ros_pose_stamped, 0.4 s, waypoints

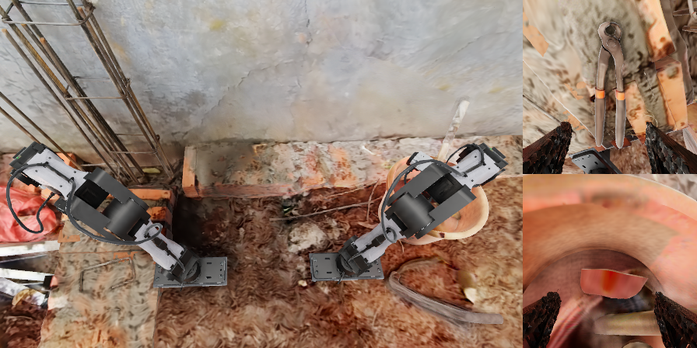R 205 -448 101, 30 22 -93, 69 -72 5, 85. L 168 489 118, -3 -6 -100, 88 -48 0, 66. Camera -177 32 948, 46 -2 -89, -4 -100 0
right_pose: {position: {x: 0.2048, y: -0.4483, z: 0.1014}, orientation: {x: -0.908, y: -0.373, z: -0.187, w: 0.047}}
right_gripper: {position: 0.0852}
left_pose: {position: {x: 0.1683, y: 0.4894, z: 0.1176}, orientation: {x: 0.859, y: 0.511, z: -0.031, w: 0.019}}
left_gripper: {position: 0.0656}

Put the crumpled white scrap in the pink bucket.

right_pose: {position: {x: 0.1956, y: -0.4516, z: 0.1684}, orientation: {x: -0.908, y: -0.372, z: -0.187, w: 0.050}}
right_gripper: {position: 0.0858}
left_pose: {position: {x: 0.1683, y: 0.4895, z: 0.1181}, orientation: {x: 0.859, y: 0.510, z: -0.035, w: 0.019}}
left_gripper: {position: 0.0661}
